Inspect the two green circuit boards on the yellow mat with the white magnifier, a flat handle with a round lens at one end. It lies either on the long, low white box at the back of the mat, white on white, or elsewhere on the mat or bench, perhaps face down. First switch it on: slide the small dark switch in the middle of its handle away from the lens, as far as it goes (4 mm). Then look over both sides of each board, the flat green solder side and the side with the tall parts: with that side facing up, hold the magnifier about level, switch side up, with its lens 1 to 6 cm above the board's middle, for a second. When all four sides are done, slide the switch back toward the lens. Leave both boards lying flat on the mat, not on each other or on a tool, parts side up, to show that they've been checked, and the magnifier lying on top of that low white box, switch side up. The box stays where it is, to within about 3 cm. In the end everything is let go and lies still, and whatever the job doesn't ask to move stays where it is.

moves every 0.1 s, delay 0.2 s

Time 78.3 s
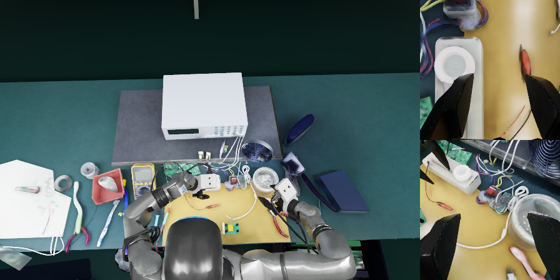C565 R548721307441559555575515564060e572660252 L499749313552585499503497400048e444701284

L485491522502498497500
L488491519502498497500
L491492516502499498500
L492492514502499498500
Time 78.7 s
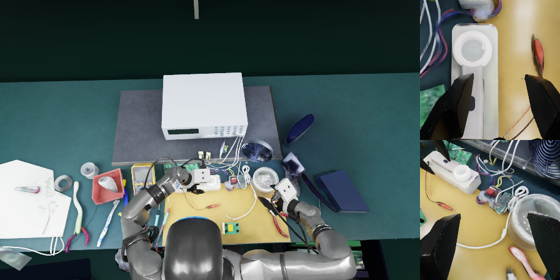C565 R548721307441559555575515564060e572660252 L493749318554584499504496400048e443700284

L492492514503498499500
L493492513503498499500
L493492513502498499500
L493492512502498498500
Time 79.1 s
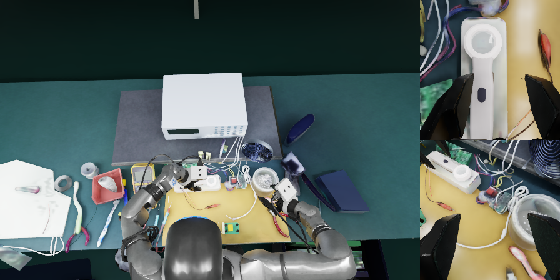C565 R548721307441559555575515564060e572660252 L491749321554584500504497400048e443699284

L493492512502498498500
L496491510502499498500
L496493509
L498492508
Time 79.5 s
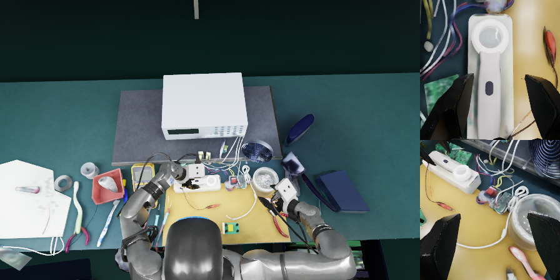C565 R548721307441559555575515564060e572660252 L489748322555583500504497400048e443699284

L499492507
L500492507
L500492507
L499495505
